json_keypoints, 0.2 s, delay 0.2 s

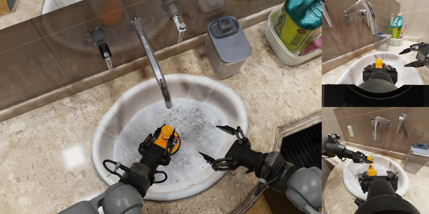R 327 -218 88, 71 45 -54, 54 -84 0, 89. L 403 -129 70, 58 -67 -47, -75 -66 0, 31. Camera 167 -7 1178, 26 -11 -96, -38 -92 0
{"right": {"points": [242.3, -272.8, 152.7, 297.7, -172.4, 87.6, 356.7, -264.5, 87.7]}, "left": {"points": [332.6, -49.2, 125.8, 383.5, -145.8, 70.0, 421.7, -112.4, 69.9]}}

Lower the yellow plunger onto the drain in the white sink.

{"right": {"points": [252.0, -255.2, 134.0, 301.5, -151.1, 70.0, 366.1, -239.4, 69.8]}, "left": {"points": [333.0, -58.5, 88.4, 393.7, -145.5, 31.4, 409.0, -132.6, 31.4]}}
